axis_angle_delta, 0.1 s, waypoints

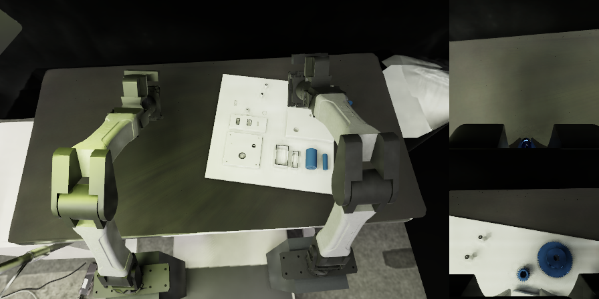R 476 -269 65, 67 -2 -74, -4 -100 -1, 38. L 495 180 40, 71 -10 -70, -14 -99 0, 11. Camera -20 -8 877, 40 -2 -92, -9 -100 -1

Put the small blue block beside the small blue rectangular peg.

right position: 0.0 0.2 -0.7; rotation: -0.23 0.89 -0.40 0.9; gripper: 3.7
left position: -0.5 -0.1 -2.4; rotation: -0.03 0.99 -0.10 2.0; gripper: 0.0
